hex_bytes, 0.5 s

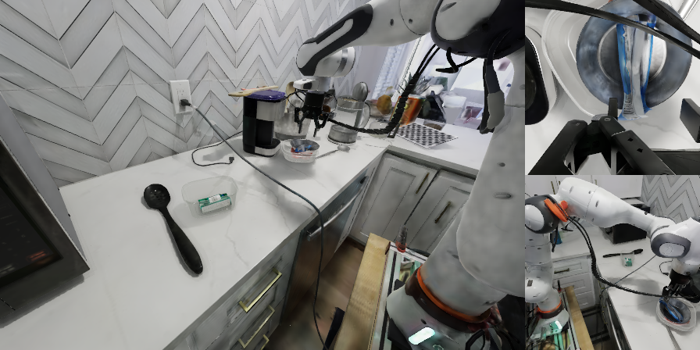R 208 276 796, -2 100 -3, 88 0 -48, 61. Camera 408, 3 53 85, 100 -6 0

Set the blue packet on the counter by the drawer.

7EF8028057F580E8164D4
